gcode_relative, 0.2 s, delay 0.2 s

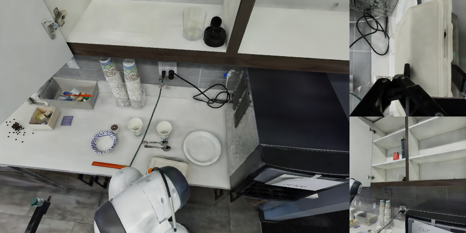R 380 113 67, 85 -43 -31, -33 3 -94, 60. Camera 138 42 1080, 54 6 -84, 12 -99 0

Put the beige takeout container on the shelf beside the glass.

G91 G1 X23.9 Y4.2 Z51.6 A0.1 B-0.1 C1.5 S20.4
